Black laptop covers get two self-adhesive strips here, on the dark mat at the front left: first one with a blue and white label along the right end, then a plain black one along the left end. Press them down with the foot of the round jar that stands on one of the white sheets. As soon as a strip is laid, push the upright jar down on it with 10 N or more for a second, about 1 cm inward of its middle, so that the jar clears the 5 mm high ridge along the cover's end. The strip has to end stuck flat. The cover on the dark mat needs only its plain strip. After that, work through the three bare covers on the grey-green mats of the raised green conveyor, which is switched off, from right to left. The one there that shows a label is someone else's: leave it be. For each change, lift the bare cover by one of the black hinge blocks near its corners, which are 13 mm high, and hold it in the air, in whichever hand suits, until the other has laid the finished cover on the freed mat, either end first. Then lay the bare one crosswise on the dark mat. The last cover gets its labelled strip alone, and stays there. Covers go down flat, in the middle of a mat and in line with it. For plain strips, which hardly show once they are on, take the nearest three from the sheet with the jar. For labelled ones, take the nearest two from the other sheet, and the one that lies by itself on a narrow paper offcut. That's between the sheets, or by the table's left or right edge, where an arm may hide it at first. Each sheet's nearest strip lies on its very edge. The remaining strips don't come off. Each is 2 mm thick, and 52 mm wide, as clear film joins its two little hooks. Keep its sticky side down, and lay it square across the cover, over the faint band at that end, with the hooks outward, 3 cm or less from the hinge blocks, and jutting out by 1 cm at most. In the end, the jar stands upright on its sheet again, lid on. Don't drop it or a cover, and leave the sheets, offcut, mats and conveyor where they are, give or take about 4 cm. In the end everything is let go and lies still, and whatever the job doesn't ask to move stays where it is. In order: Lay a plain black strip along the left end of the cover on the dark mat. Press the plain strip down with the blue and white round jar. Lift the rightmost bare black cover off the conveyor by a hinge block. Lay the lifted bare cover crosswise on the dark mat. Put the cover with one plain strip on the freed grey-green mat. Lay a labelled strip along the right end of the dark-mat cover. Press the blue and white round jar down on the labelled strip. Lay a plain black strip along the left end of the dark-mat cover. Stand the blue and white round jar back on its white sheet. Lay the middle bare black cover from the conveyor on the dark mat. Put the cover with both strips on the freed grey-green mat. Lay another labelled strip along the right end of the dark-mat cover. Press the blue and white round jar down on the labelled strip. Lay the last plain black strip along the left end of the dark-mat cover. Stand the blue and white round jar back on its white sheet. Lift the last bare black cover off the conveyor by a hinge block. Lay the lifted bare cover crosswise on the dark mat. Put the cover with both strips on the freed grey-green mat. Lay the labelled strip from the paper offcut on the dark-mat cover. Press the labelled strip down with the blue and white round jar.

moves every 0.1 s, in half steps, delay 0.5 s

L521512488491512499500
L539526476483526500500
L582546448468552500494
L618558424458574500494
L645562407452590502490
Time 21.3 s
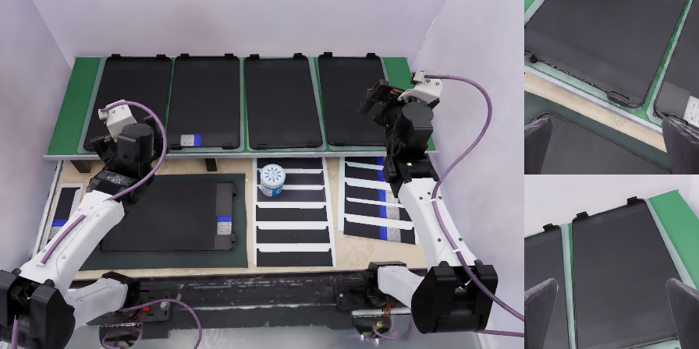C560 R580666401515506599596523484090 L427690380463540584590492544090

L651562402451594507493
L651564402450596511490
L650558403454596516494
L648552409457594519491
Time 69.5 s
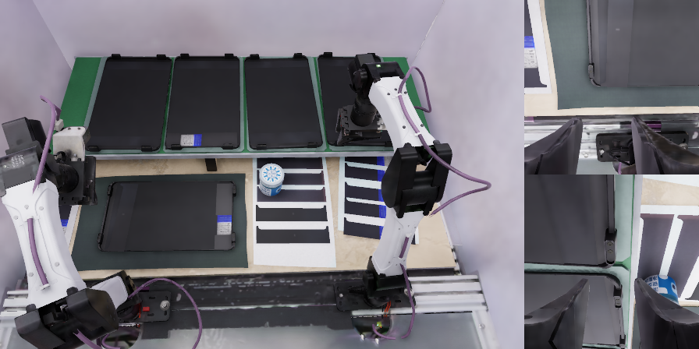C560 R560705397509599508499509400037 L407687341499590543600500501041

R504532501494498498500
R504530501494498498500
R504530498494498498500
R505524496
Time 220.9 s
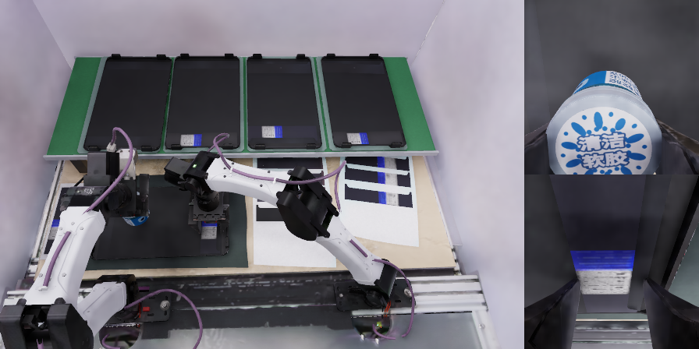C560 R472738342500600499600500502052 L424716349500586550600500501067

R505504503501500498508 L502500501500500500490
R503502502
R502500501501502498514
R500500500501502498510
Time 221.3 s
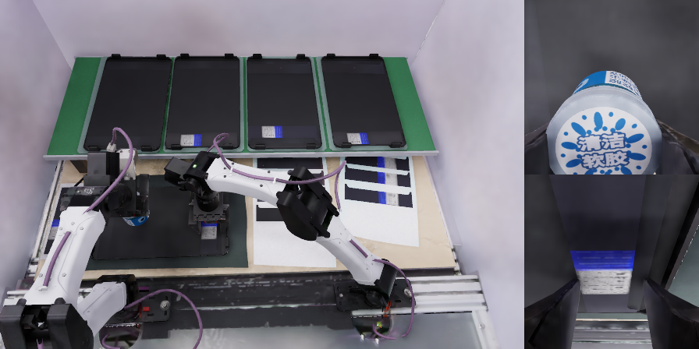C560 R472738342500600499600500504052 L424716349500586550600500501067

R503498500501502496508
R509496501502502494500
R509488501502502494500
R509478501502502494500
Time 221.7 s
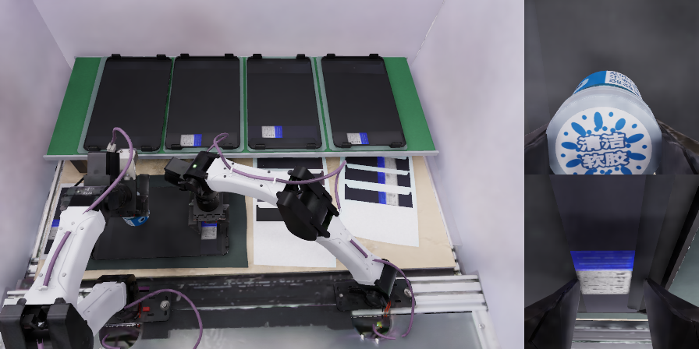C560 R472738342499600499600501504053 L424716349500587550600500501067

R509458501502502494500
R509436501502502494500
R510412503
R517396500503504500500
R551402504509502501500
R575402512517502504500
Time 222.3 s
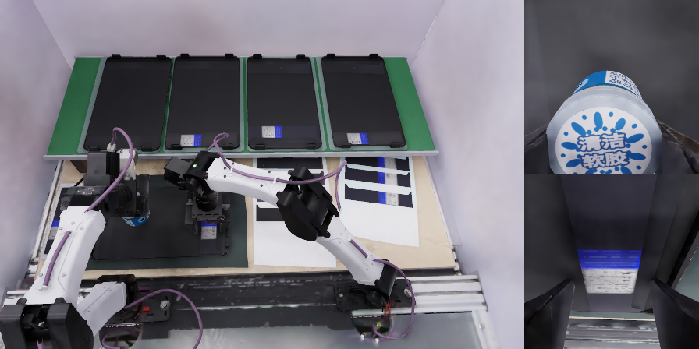C560 R472737342499600499600501505062 L424716349500587550600500501067

R620394514521500508491 L519496504500492500490
R641384520527500514491 L538494505501484498490
R656390518528498515488 L587492513504478498490
R666402515529498511494 L623492517506472495490
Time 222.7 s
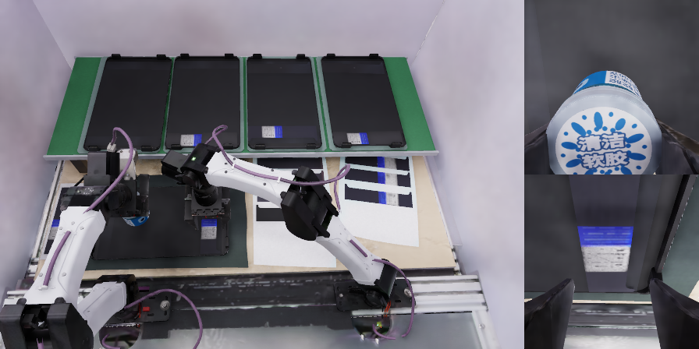C560 R473731343500600500600500505062 L424716349500587550600500501067

R667416511526496509490 L657494521506478495490
R669426508525494506494 L667496524505480493490
R669428505524490505493 L654506522505488496490
R670430503522488503500 L639516518504496498490
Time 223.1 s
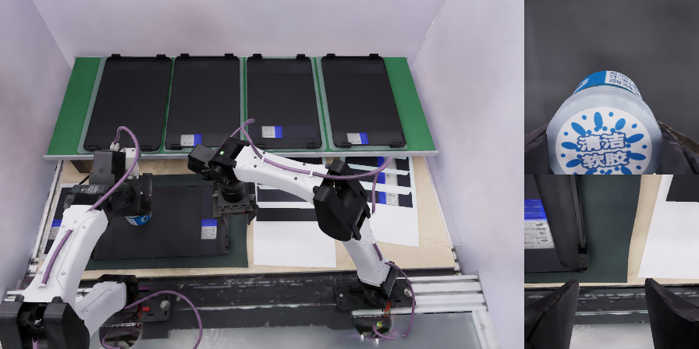C560 R498719343504600506600496506052 L429716350499586550600500503067

R668430502522484503500 L590530512506496499490
R670434496520482502500 L552538510508494499490
R666438498520478502500 L519538511511492498490
R659438501519476504500 L505542511510492500490
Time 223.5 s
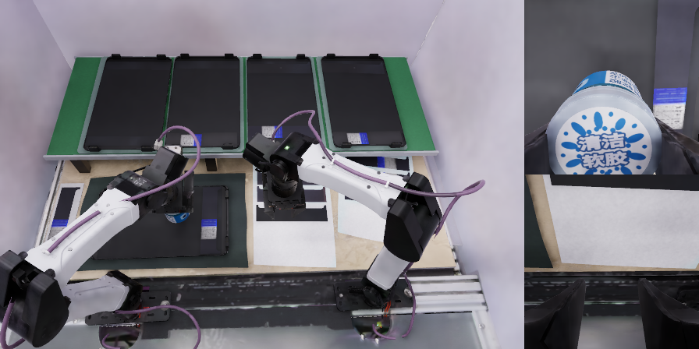C560 R526710343502599516600497506043 L457716352502587549600498500067

R648442503518476506500 L494548501505496503490
R638446503518476506500 L491548496501496506490
R622448498518484506500 L489538495500498507490
R607442498521492505500 L489534495499498509490
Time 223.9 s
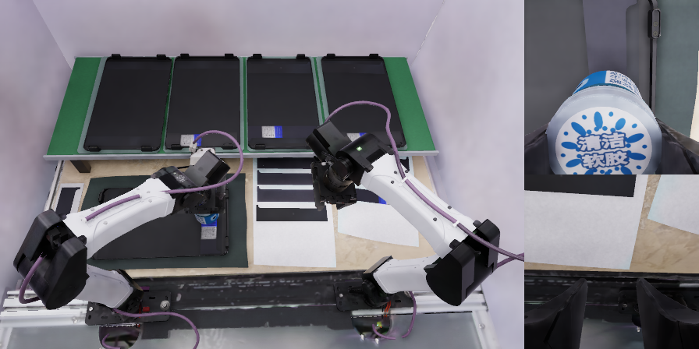C560 R550701346499596527600499507041 L470720353503587548600497499067

R572442500521496505500 L487530493499498509490
R542446503519498504500 L485530490497498510490
R508460506515494503500 L477532477493498513490
R491468509513494507500 L468538465487498515490
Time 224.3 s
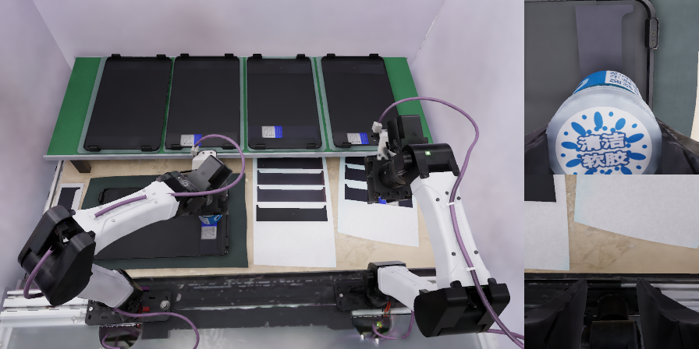C560 R578695347500594534600498504041 L471725354504587550600496501067

R486472510513496507500 L453556439475500521490
R487472511513498507500 L437572413463502528490
R487472511511498505500 L429578400456504530490
R487472511511500505500 L417590382447504536490
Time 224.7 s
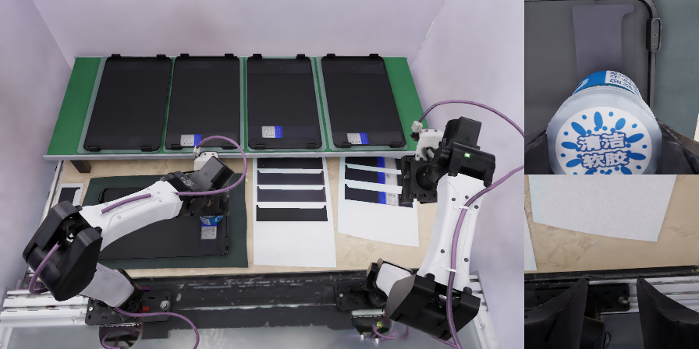C560 R593691345503592538600497500041 L471727354503587549600497501067

R489474509509500504500 L416592381447504536490
R491484506508500503500 L413594377446504538490
R493492503 L413592377446504538490
R496498499 L416590381446504538490
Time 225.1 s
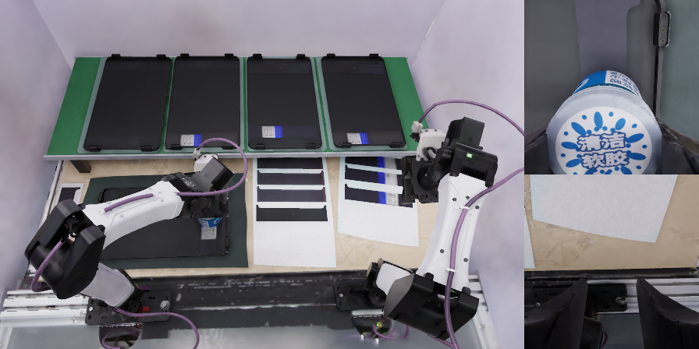C560 R593691345501592539600498502041 L470729353501588547600498501067

L416588381447504536490
L416588381447504536490
L416586381447504536490
L416586381447504536490
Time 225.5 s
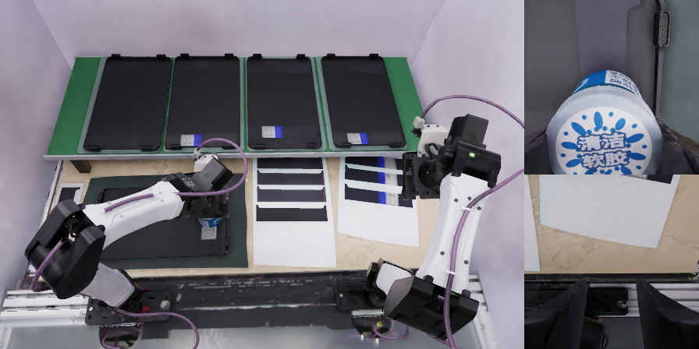C560 R592688346499590543600499504041 L470729353501588547600498501067

L416588381447504536490
L416588381447504536490
L416588381447504536490
L416588381447504536490
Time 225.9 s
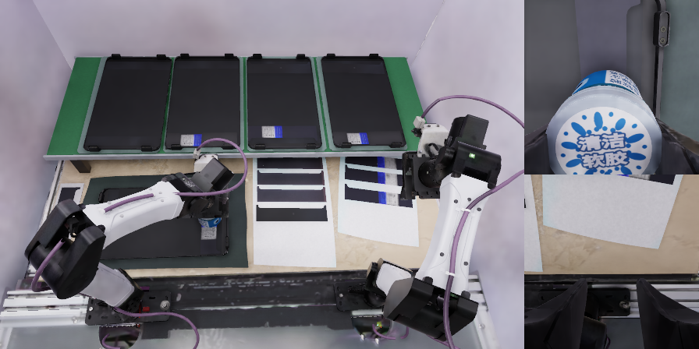C560 R592688346499590543600500503041 L470729353501588547600498501067

L421580390451504534490
L427574399455502532490
L447550430471502523490
L466530458487500515490
L480510480497498508490
L493492500507498500490
L494488501510498500490
L494484501510498500490
L493486503510498500490
L493490500507498500490
L493492500507498500490
L493494500506498502490
L493494500506498502490
L493494500506498502490
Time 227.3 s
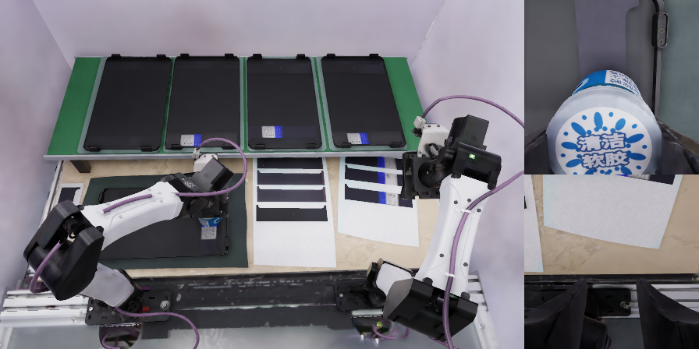C560 R592688346499590544600500502041 L470728354502588548600498501067

L494496498506498502490
L495498497
L495506494
L495508494
L495508497
L498504499
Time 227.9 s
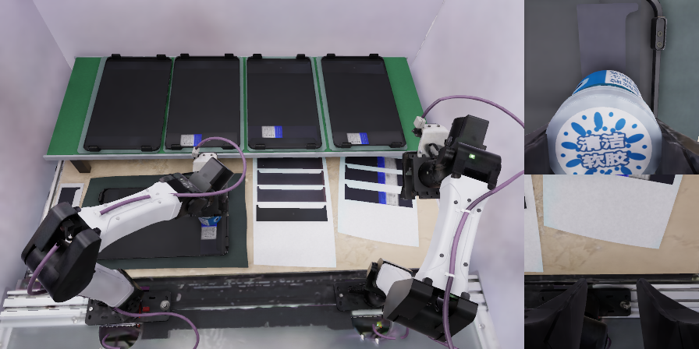C560 R592688346499590544600500502041 L470726354502586551600497502067

hold
hold
L498504499
L498506499
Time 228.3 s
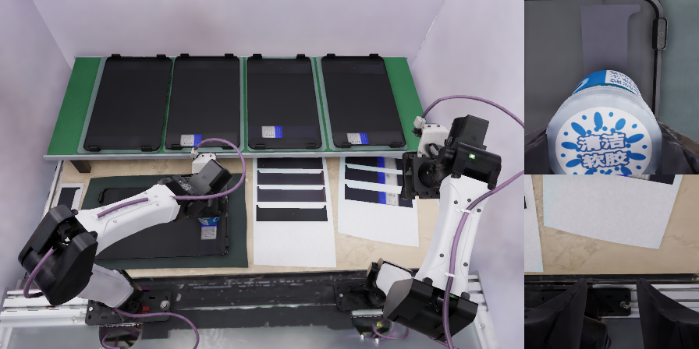C560 R592688346499590544600500502041 L470726354501586552600498502067

L498510499496500502490
L500514497
L498514499495500504524
L498516499495500504524
L500516497495500504520
L498514496495500504500
L496514495494500505500
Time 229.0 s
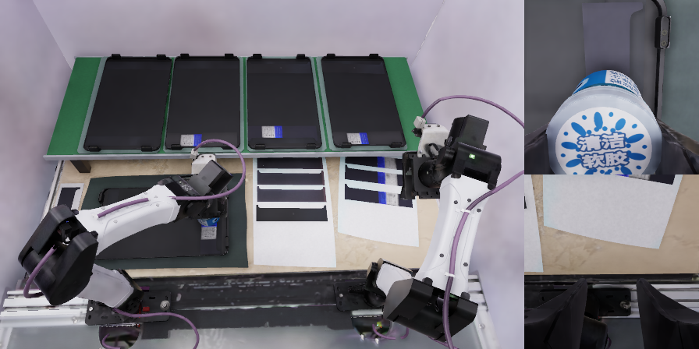C560 R592688346499590544600500502041 L469727353501586551600498502067

L496514495494502505500
L495510489492502504500
L496504485493502503500
L499488474
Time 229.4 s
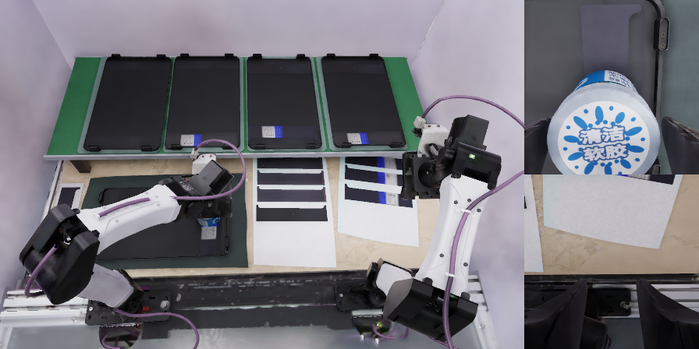C560 R592688346499590544600500502041 L470727354501586552600498502090

L498478464
L498462454
L495446455
L494428454
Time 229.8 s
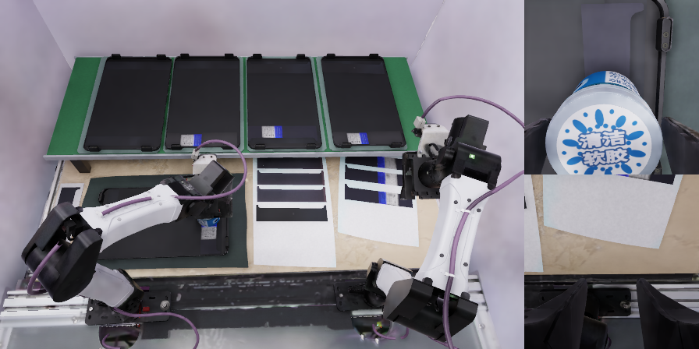C560 R592688346499590543600500502041 L470728354500586551600499502090

L495412455
L510412458491520506500
L523422460483542510500
L552450476474578516491
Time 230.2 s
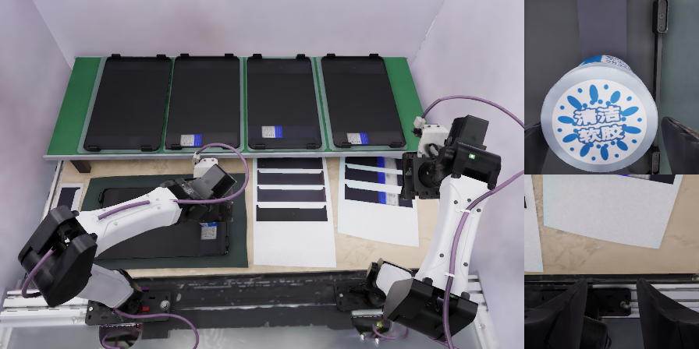C560 R592688346499590543600500502041 L470726349501587550600499500090

L579476485467608518491
L597506498465624524487
L605520504465628524493
L605530508469628527493
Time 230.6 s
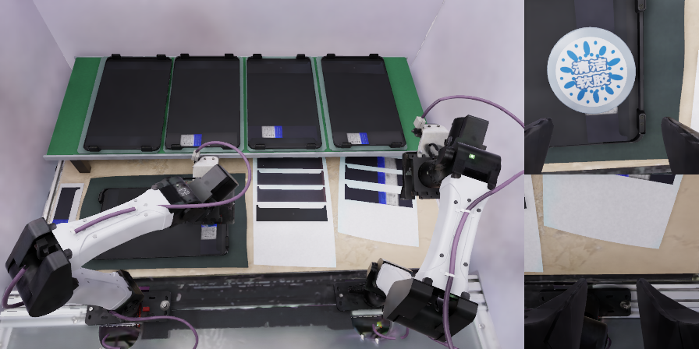C560 R592688346499590543600500502041 L473715345504586551600497497090

L603538510470626528500
L601548510474626530500
L597552513474624533500
L597560513478612531500
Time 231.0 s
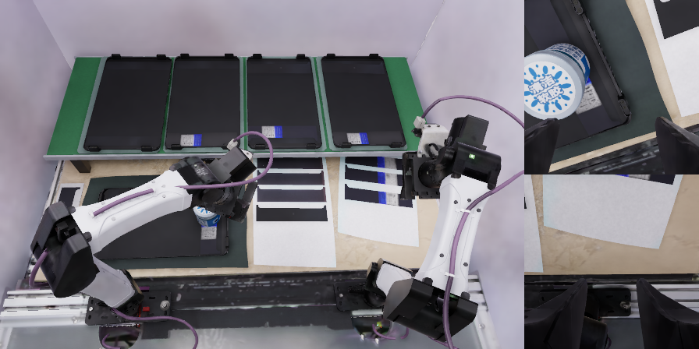C560 R592688346499590543600500502041 L487711347515593534587504451075

L598566514483600527500
L575558505486574520500
L556548498488554513500
L520522490489534509500
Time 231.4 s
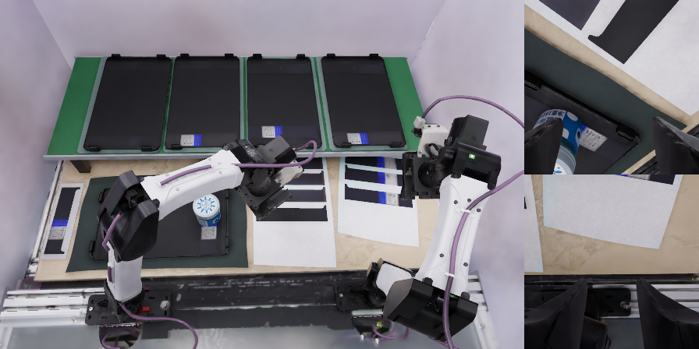C560 R592688346499590543600500502041 L503718353515597517553507416073

L504500488489520505500
L494490484490514503500
L496490485490510503500
L496490485490508500500
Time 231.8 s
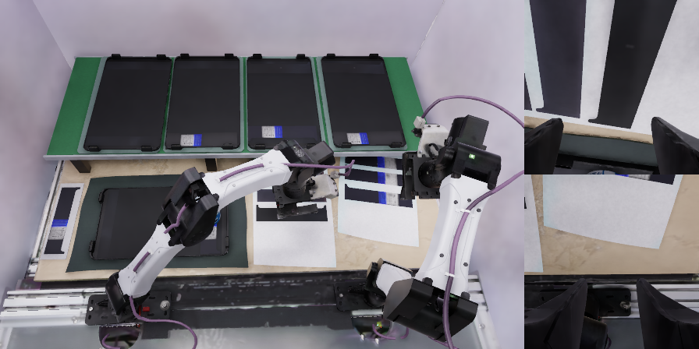C560 R592688346499590543600500502041 L520730358508599509512508401073

L499492484490506500500
L496498485490506500500
L498498489493504500500
L500500493
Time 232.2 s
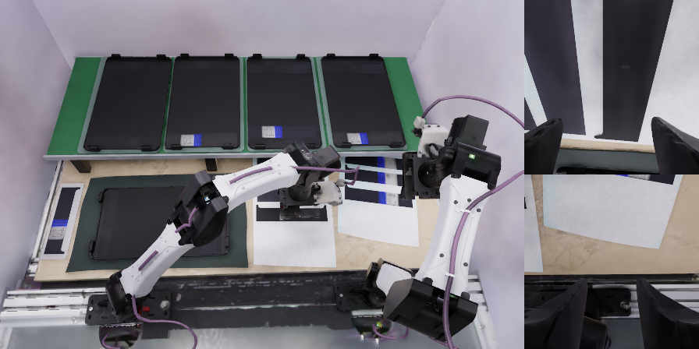C560 R592688346499590543600500502041 L522733359506600508503507400073

hold
hold
hold
hold
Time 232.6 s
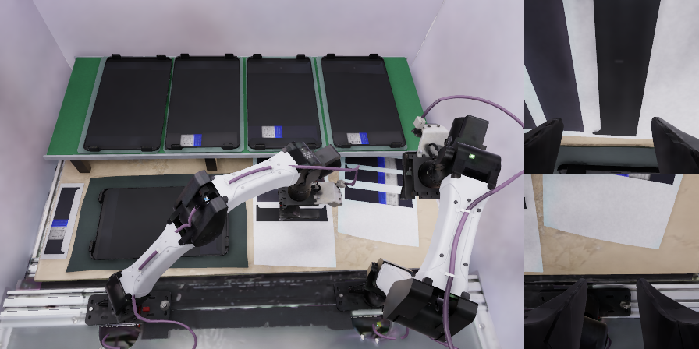C560 R592688346499590543600500502041 L522732357506600504500504400073

hold
L502504501502498501500
L500510500
L498522499499498504500
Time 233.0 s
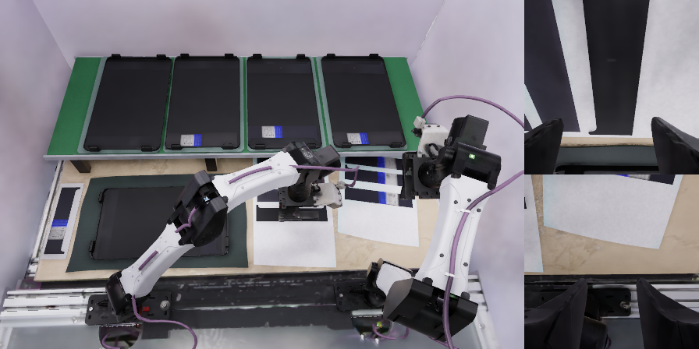C560 R592688346499590543600500502041 L522732357506600503500503400073

L496534495497498508500
L495542494496498509500
L495546494495498511500
L497536493497498508500
L498526496498500506500
L496518495
L496516495499498504500
L496514495
L496516495
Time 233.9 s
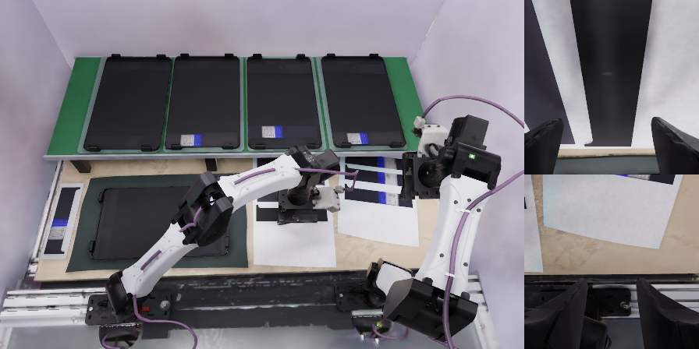C560 R592688346499590543600500502041 L521737356502600500500500400073

L496514495
L498512496
L498512496
L498512496
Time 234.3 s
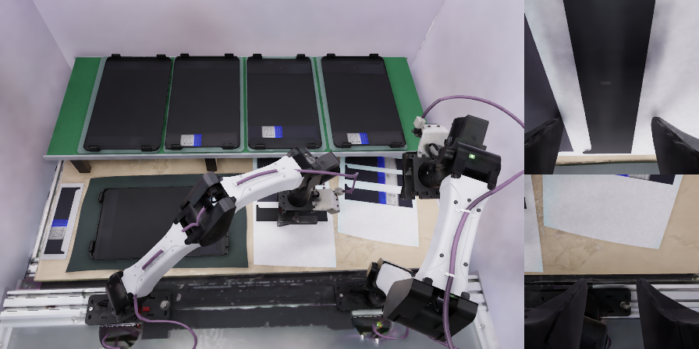C560 R592688346499590543600500502041 L521739356501600500499500400073

L498512496
L499512494
L498512496499498502491
L498512496499500502491
L498512496499500502482
L499512502499500502482
L498512503500500500482
